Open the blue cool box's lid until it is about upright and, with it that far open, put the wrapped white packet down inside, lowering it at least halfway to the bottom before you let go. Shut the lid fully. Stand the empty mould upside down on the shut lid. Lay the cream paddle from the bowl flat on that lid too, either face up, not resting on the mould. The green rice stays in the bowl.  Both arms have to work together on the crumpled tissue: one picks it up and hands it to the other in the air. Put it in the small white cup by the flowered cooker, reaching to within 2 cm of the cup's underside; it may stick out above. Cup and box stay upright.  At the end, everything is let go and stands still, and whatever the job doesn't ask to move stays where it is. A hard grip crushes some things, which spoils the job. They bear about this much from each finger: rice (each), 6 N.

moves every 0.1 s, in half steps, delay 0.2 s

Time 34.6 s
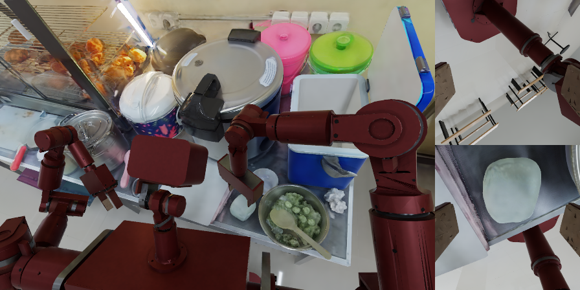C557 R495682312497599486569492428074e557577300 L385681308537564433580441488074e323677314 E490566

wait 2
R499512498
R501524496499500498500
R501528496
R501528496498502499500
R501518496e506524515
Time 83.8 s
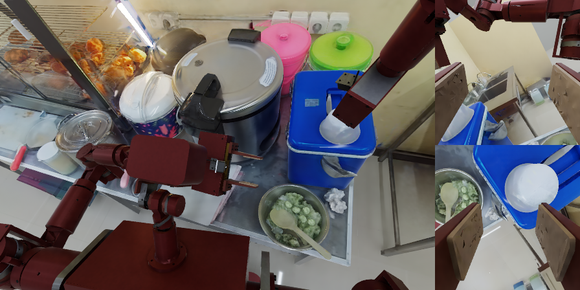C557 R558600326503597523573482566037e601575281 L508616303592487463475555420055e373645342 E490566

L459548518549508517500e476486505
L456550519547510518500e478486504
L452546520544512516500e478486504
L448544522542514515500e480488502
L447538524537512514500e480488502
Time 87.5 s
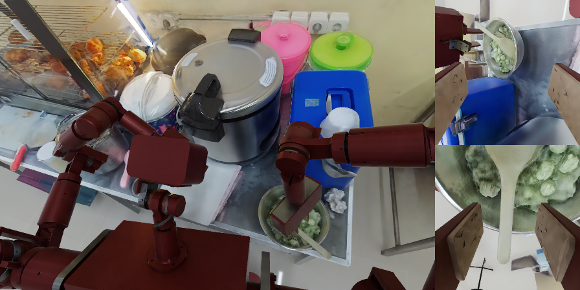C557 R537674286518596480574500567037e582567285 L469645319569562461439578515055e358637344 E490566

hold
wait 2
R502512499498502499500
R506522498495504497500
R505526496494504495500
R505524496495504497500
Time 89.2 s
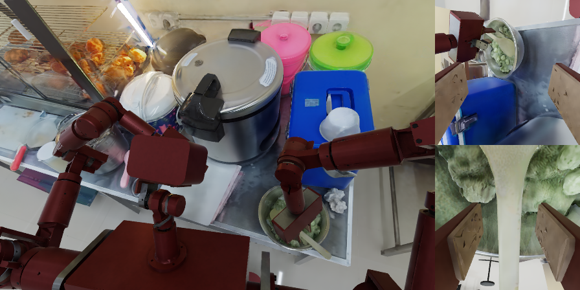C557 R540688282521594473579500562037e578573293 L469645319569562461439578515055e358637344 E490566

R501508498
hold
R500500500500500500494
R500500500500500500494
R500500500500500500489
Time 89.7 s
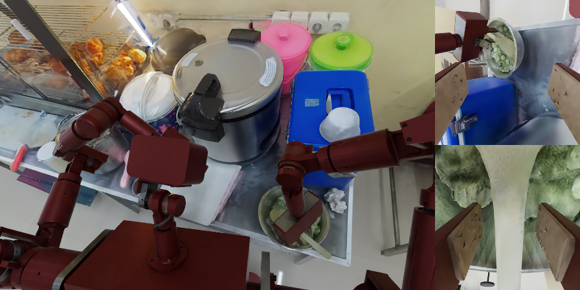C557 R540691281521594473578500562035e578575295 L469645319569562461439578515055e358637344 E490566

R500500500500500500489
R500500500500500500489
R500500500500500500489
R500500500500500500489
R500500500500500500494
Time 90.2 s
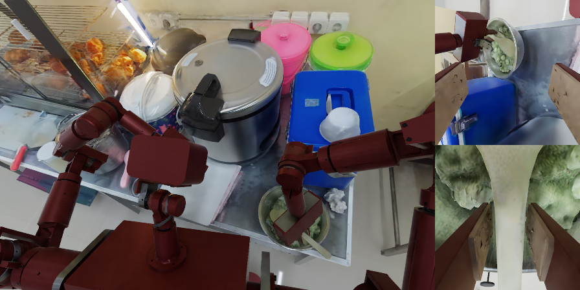C557 R540691281521594473578500562023e578575294 L469645319569562461439578515055e358637344 E490566

R500500500500500500494
R506480492500500500494
R512460484500500500504
R507444496501502502500
R500436506502506501500
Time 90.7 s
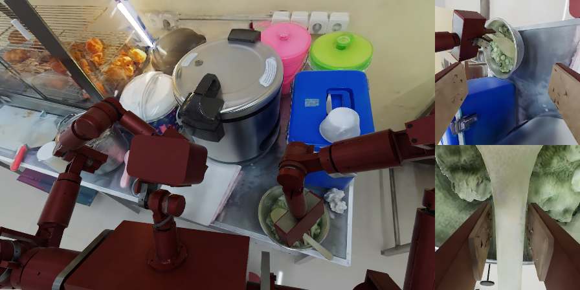C557 R541689280521594473578500562022e579573293 L469645319569562461439578515055e358637344 E490566

R490420522504512501500e514458448
R483408534504516501500
R482406537507516502500
R481408535507514502500
R480406537506516500500
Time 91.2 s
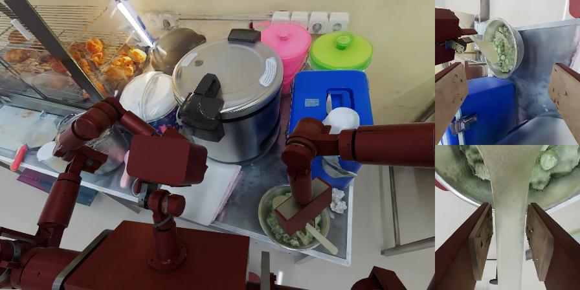C557 R540669284518595474584499554022e583564281 L469645319569562461439578515055e358637344 E490566

R481408535504516501500
R481408535504516501500
R479406535506516500500
R481408535507516502500e488494495
R482408537505516503500e489500505
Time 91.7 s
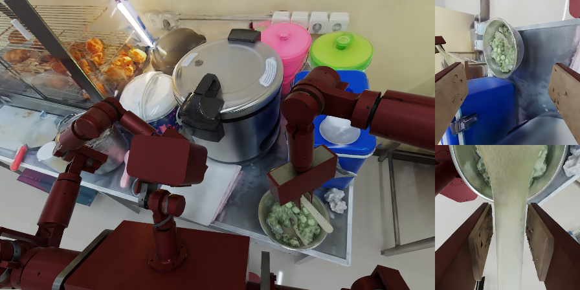C557 R534643295513596476591498541022e582558273 L469645319569562461439578515055e358637344 E490566

R482408537504516501500
R480408537506516500500
R489448518502508501500
R497488503e500504506
hold
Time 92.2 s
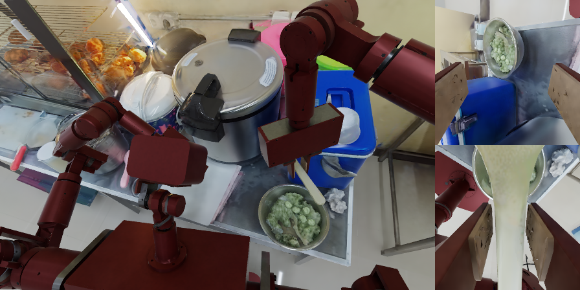C557 R530620304509598480596497527023e576556272 L469645319569562461439578515055e358637344 E490566

hold
hold
hold
R499498511502500499500e497502505
R500496542509504502500e497510518
R503496580514512504500e498522536
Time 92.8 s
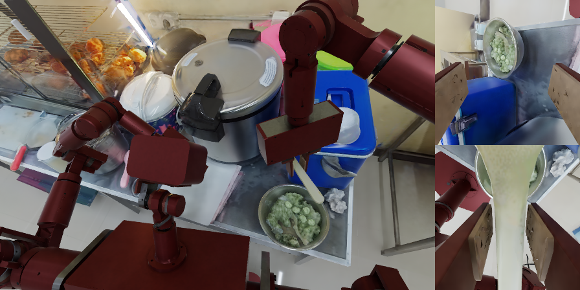C557 R529619304508598480596497527023e576557274 L469645319569562461439578515055e358637344 E490566

R507496610518518505500e497534553
R515500629518526505500e495544562
R528506638516532506500e493552567
R541516634514538504500e494558564
R554528620507542504500e493560560
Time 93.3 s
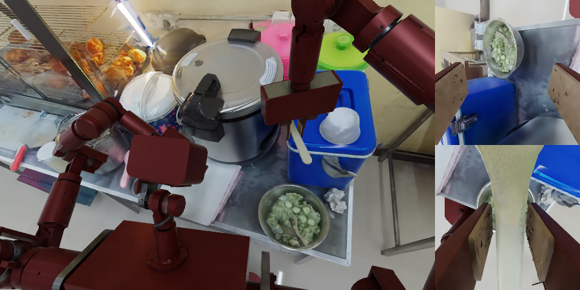C557 R532618331503600494599498510023e575564284 L469645319569562461439578515055e358637344 E490566

R560538597503540503500e494556552
R557544573498536501500e496552543
R548540549496530501500e493540533
R531526526498518501500e499522517
R511510509498506501500e498510507
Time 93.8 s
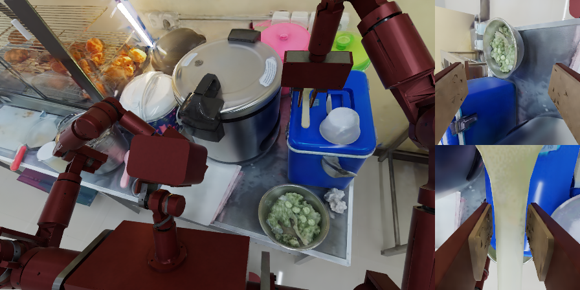C557 R546626357500600498597500475023e574578298 L469645319569562461439578515055e358637344 E490566

hold
hold
hold
hold
R500512500
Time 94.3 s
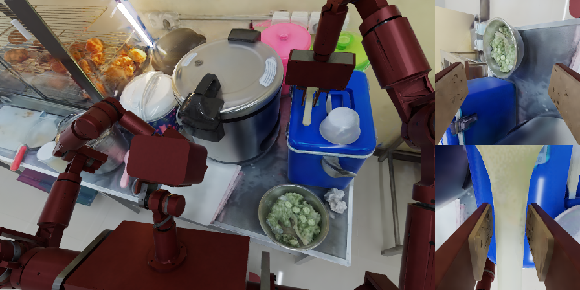C557 R549628359499600497595500470023e574581300 L469645319569562461439578515055e358637344 E490566

R500524500
R501528502
R500528500
R502528499
R502528499
R500516500
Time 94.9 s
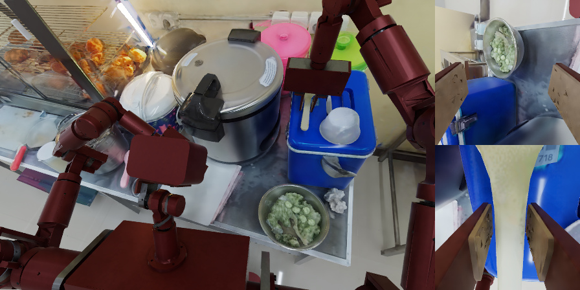C557 R548634359499600497595500470023e577583300 L469645319569562461439578515055e358637344 E490566

hold
R500500500502500499514
R500500500502500499512
hold
hold
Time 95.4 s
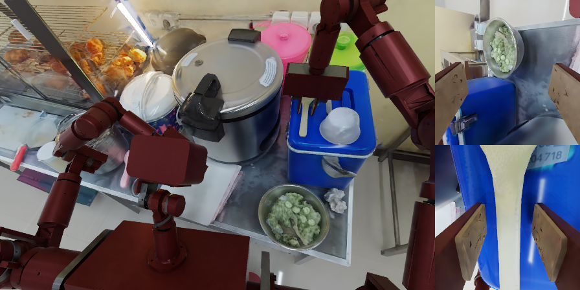C557 R548637359499600497596500470033e579584300 L469645319569562461439578515055e358637344 E490566

hold
hold
R496458487
R492416471
R498404463503500497523
R510410462505500496523
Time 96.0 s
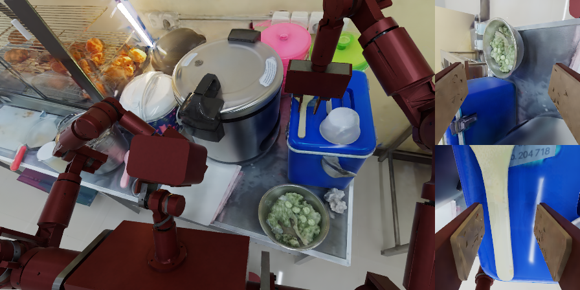C557 R549632357499600497595500469035e579581299 L469645319569562461439578515055e358637344 E490566

R534418461511498495505
R552426458516498491500
R560426455518500491500
R561428457519500493500
R561430457519500493500
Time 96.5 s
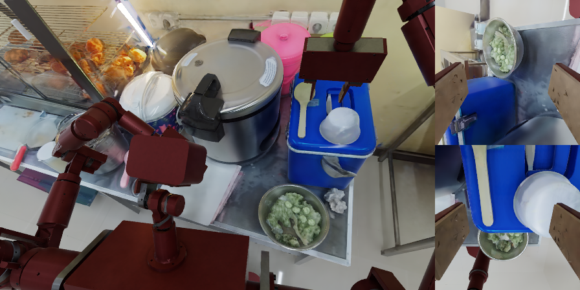C557 R555610347505600506596497471058e582570288 L469645319569562462439578515055e358637344 E490566

R564428454518500491500
R536456473511500495500
R510488493
hold
hold
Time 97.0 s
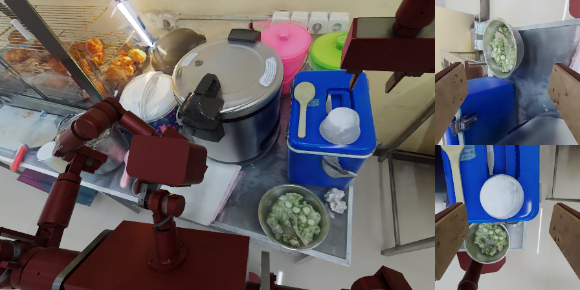C557 R568594337510598519595496470058e591563273 L469645319569562461439578515055e358637344 E490566

hold
R507504502501498498500e505500496
R526512505503494497500e522506489
R555526509503488497500e544512479
R579546508505482494500e564520464
R595566503506476492500e581530451
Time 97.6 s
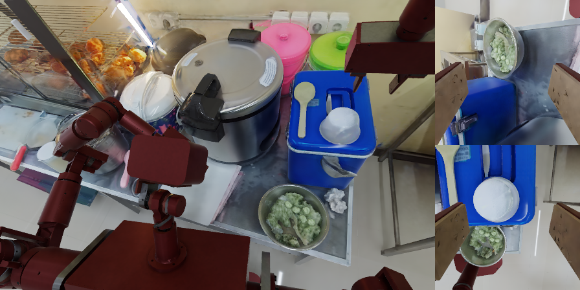C557 R573597338512597521596494474058e595564270 L469645319569562461439578515055e358637344 E490566

R605586496505470494500e590542438
R606608483501466496500e594552429
R596632465499464498500e593564419
R573648451499460502500e587574412
R548664438498456509500e581584405
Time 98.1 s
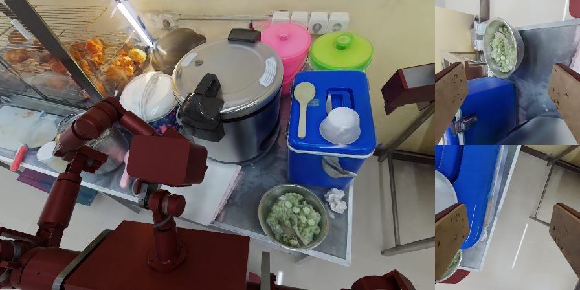C557 R598620337510596527599489502058e616575256 L469645319569562461439578515055e358637344 E490566

R516666427500456513500e567590403
R484662417501456518500e553592405
R456648415504458522500e540592409
R434626417507464523500e528586417
R422600425509468522500e517576430
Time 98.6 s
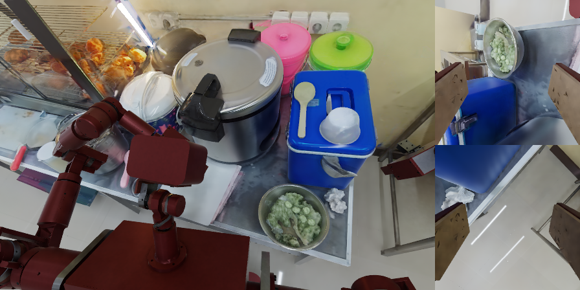C557 R603662318489595528590498543058e634596232 L469645319569562461439578515055e358637344 E490566

R424574439508474521500e508564443
R440546457507482517500e503546462
R463526473503488510500e501528477
R487508491e500510492
R497500497
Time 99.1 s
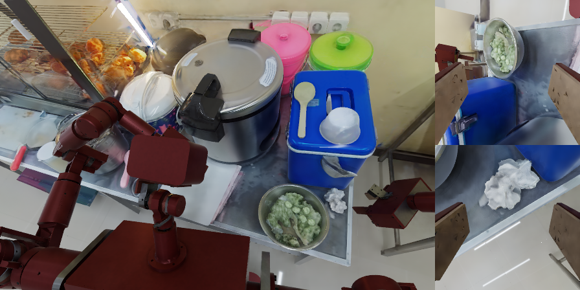C557 R585683302465590528576509564058e638613216 L469645319569562461439578515055e358637344 E490566

R500500500
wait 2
R495510506497500497500
R493520511492500494500
R491524511489500493500
R491524511490498495500
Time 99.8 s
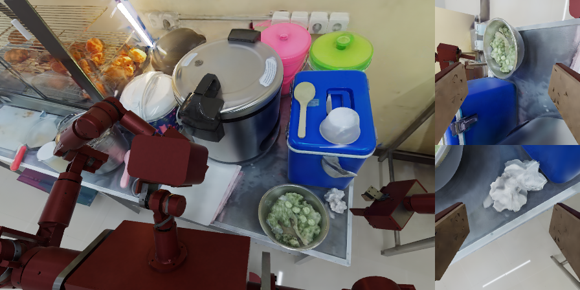C557 R584685302465590527575510565058e638611218 L469645319568562461439578515055e359637345 E490566

R491524511490498495500
R491526511489500493500
R491526511489498493500
R491524511491498492500
R490522509493500496500
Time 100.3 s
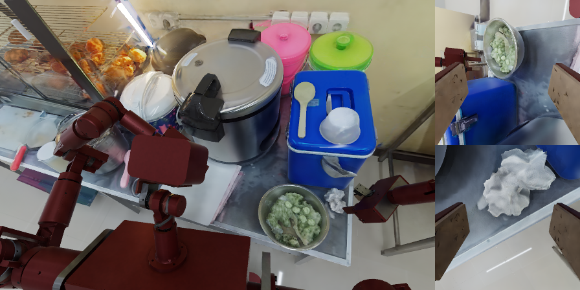C557 R582691305471594518576512564058e636601233 L469645319568562461439578515055e359637345 E490566

R490524509495500497500
R492528507494500495500
R495516504
R495516504
R495524504
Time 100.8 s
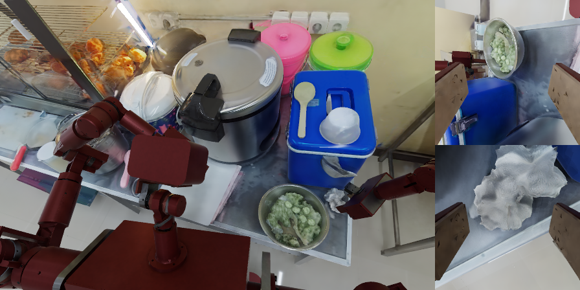C557 R580697307475596512576512564058e634597245 L469645319568562461439578515055e359637345 E490566

R494522502
R494522502
R492526502
R494524502
R496512501
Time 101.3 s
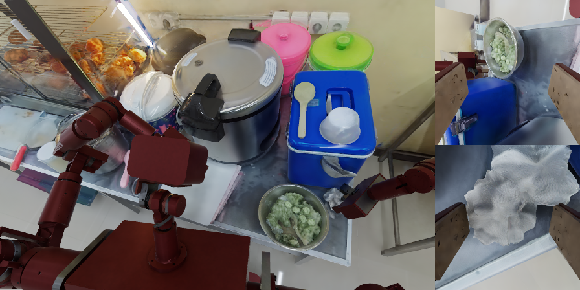C557 R578703308475596512576512564058e633598249 L469645319569562461439578515055e359637344 E490566

hold
R500500500500500500495
R500500500500500500495
R500500500500500500494
R500500500500500500494
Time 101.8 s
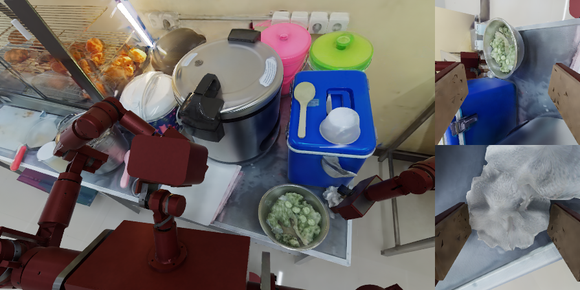C557 R577705308475596512576512564054e633598251 L469645319569562461439578515055e359637344 E490566

R500500500500500500494
R500500500500500500494
R500500500500500500494
R500500500500500500494
R500500500500500500494
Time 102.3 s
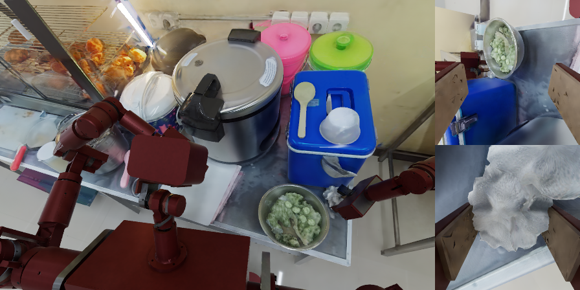C557 R577705308475596512576512564044e633598251 L469645319569562461439578515055e359637344 E490566

R500500500500500500495
R500500500500500500507
R508474498
R515448494
R510434491500496500500
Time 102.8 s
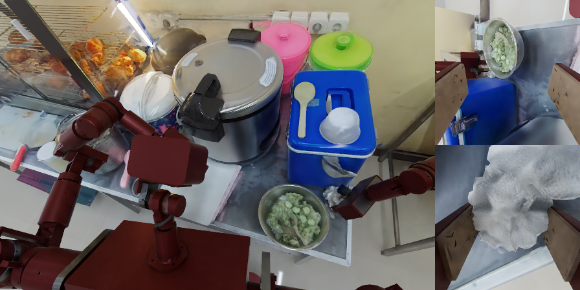C557 R578704308475596511576512564044e633598250 L469645319569562461439578515055e359637344 E490566

R503430489500494500500
R477424478499484496500
R453416468498474492500
R445414462496470493500
R445412464498468492500
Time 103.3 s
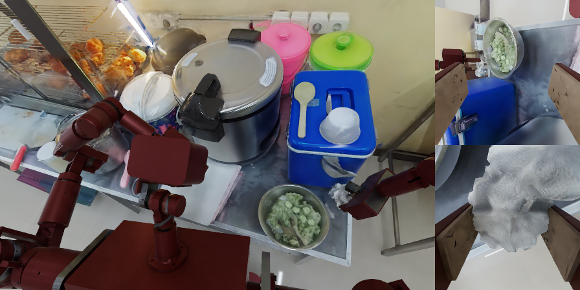C557 R576686304476597508570511570044e632593243 L469645319568562461439578515055e358637344 E490566

R447414463498470492500
R447414463496470493500
R471452479498482494500e475462507
R493488496e487482500
hold
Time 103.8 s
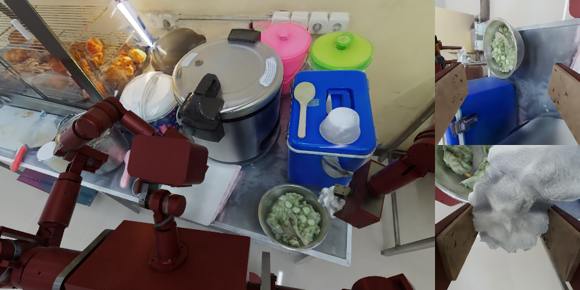C557 R562664294481598499549510586044e626582245 L469645319568562461439578515055e359637345 E490566

hold
R489502505501498502500e498500509
R463508523504490507500e495504533
R425516543510478514500e489510562
R386520553515470523500e482518587
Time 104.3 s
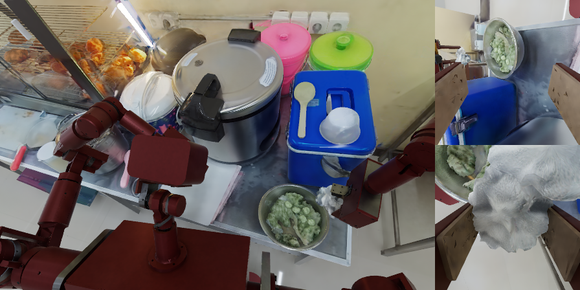C557 R560664295481598500547509588044e624580248 L469645319568562461439578515055e359637344 E490566

R355520552517466530500e478532602
R326514546518464539500e472548615
R309502532518464545500e466564617
R313488516517468549500e465574607
R322472505513474550500e465580594
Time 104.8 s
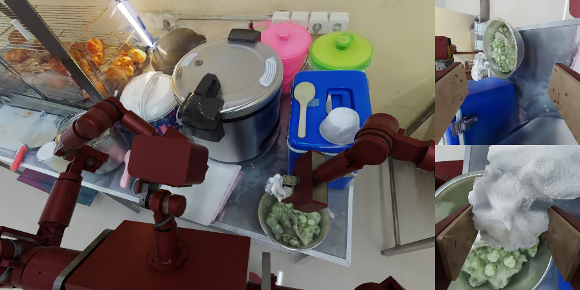C557 R523667308454588506518503598044e619588271 L469645319568562461439578515055e359637345 E490566

R353462498509482545500e467576572
R392464495507486538500e475562549
R438476495503492524500e485540527
R479492498500498508500e495516510
R496498499
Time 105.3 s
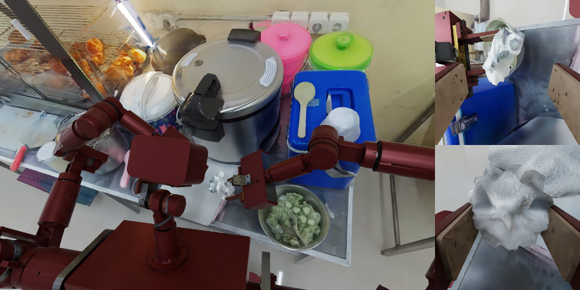C557 R485660310422563502499495600044e611606291 L469645319569562461439578515055e358637344 E490566

hold
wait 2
R491496505
R482492510
R479490513
R480490510
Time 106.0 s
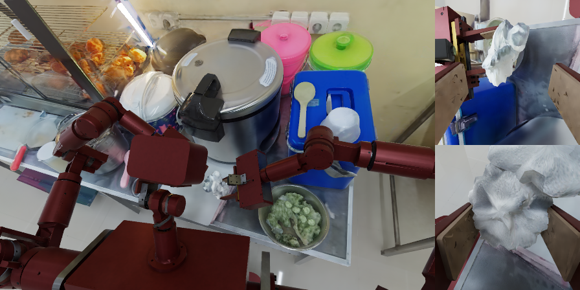C557 R482658310421561502498495600044e609607293 L469645319569562461439578515055e358637344 E490566

R485492506
R481486512
R472480517
R467474516
R471474515
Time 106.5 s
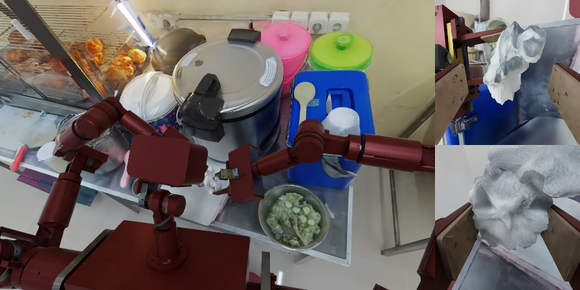C557 R477655314421561502498494600044e604606297 L469645319569562461439578515055e358637344 E490566

R484486509
R496498501
hold
hold
L502500499501500502494
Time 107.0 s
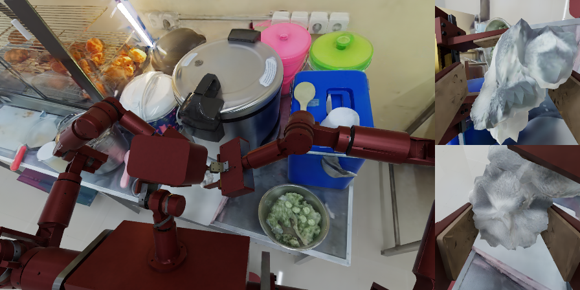C557 R472651316421561502498494600044e599604300 L469645319569562461439578515055e358637344 E490566

L500500500501500502494
L500500500500500500489
L500500500500500500489
L500500500500500500489
L500500500500500500489
L500500500500500500489
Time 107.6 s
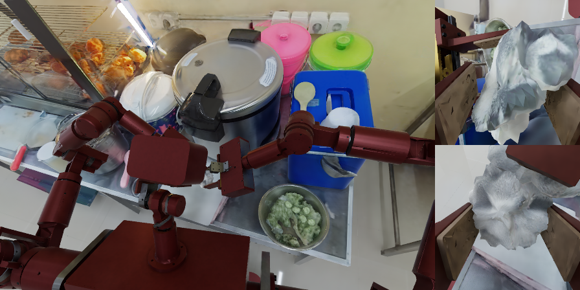C557 R472651316421561502498494600044e599604300 L469645319568562461439577516039e358636344 E490566

L500500500500500500489
L500500500500500500489
L500500500500500500494
L500500500500500500494
L500500500500500500494
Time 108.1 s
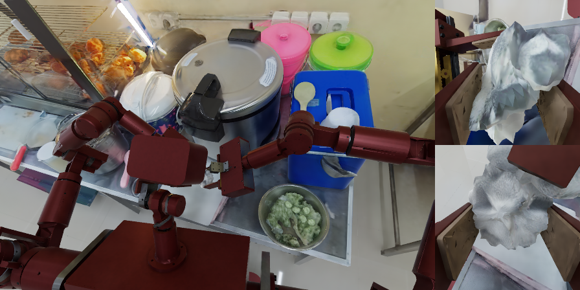C557 R472651316421561502498494600044e599604300 L469645319568562461438577516032e358636344 E490566

L500500500500500500504
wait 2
R500500500498500501518
R500500500498500501518
R500500500500500500505 L500500500500500500504
hold
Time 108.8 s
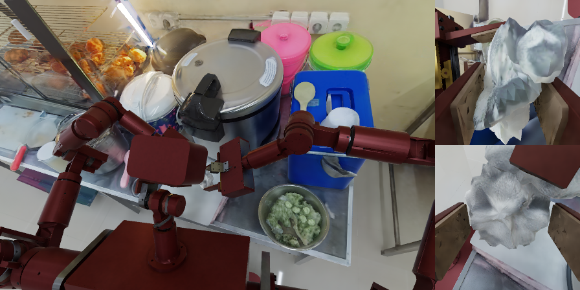C557 R472651316421561502498495600059e599604300 L469645319568562461438577516029e358636344 E490566

L500500500500500500504
hold
hold
hold
hold
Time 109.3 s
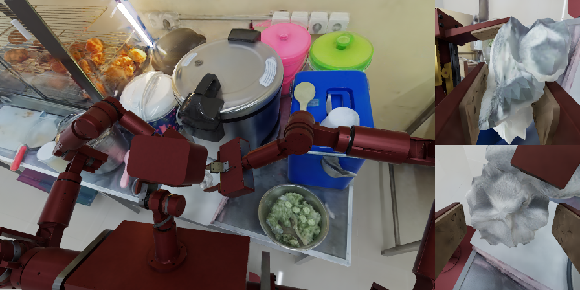C557 R472651316421561502498495600061e600603299 L469645319568562461438577516024e358636344 E490566

R527468500
R556436498
R554420499
R546412501
R542408502
R542408500
R525450499
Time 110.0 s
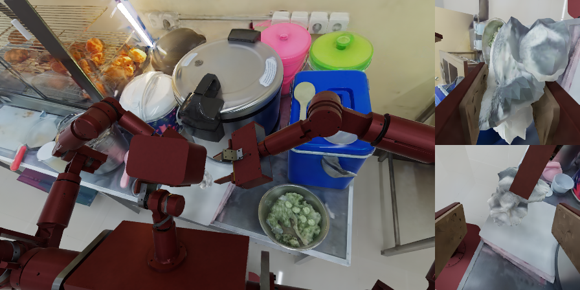C557 R483634316421561501497495600061e607599292 L468645319568562462438577516024e358636344 E490566

R506484500
hold
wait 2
L494508508504500501500e498502501
L477526530516502506500e493510498
L454548557532502511500e489520497
